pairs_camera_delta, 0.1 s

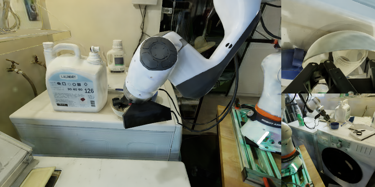R -48 54 549, -23 38 89, -94 13 -30, 47. Camera 479, 3 -88 -48

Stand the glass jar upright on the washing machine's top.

position x=+4 y=-13 z=-6 rotation rx=-0.5 ry=+0.4 rz=+0.0 grip=-40
